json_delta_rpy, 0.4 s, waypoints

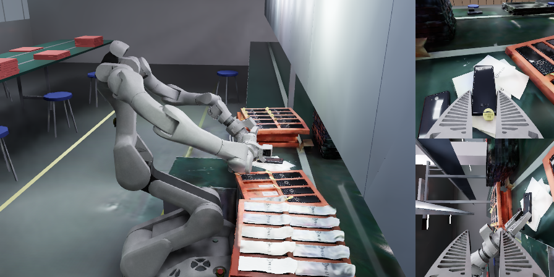R 316 -84 218, 33 94 -1, -1 -1 -100, 63. L 393 100 36, 68 -24 -69, -33 -94 0, 52. Base. Camera 11 -1741 815, 5 94 -34, 100 -5 0

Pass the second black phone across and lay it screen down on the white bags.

{"right": {"position": {"x": 0.1, "y": -0.1, "z": 0.1}, "rotation": {"roll": 0.1, "pitch": 0.0, "yaw": -0.1}, "grip": 0.54}, "left": {"position": {"x": -0.5, "y": -0.4, "z": -1.5}, "rotation": {"roll": 0.0, "pitch": 0.1, "yaw": 0.0}, "grip": 0.55}, "base": {"forward": -0.1, "left": 0.2, "turn_left": 0.0}}
